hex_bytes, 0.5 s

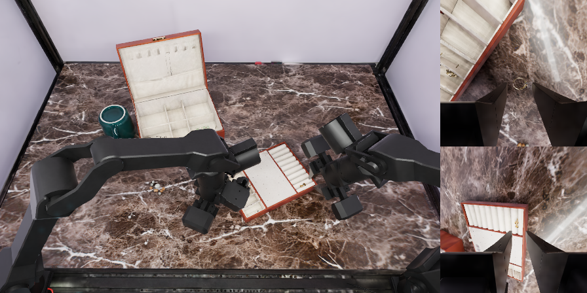R 231 650 353, -22 93 30, 39 37 -84, 19. L -18 700 314, 0 100 0, -40 0 -92, 34. Camera 721, 0 82 58, 100 0 0

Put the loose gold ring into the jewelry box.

800800800800800800C888057FF85A800800800A9D
